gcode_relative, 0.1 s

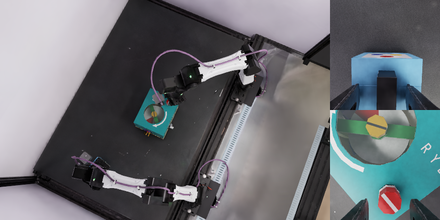R 307 -18 176, 21 28 -94, 80 -60 0, 35. L 483 397 76, 33 -8 -94, -24 -97 0, 40. Camera 192 275 1369, 9 -20 -98, -90 -43 0

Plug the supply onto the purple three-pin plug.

T2 G91 G1 X-0.8 Y-1.4 Z-0.6 A-0.1 B0.6 C-0.1 S40.0
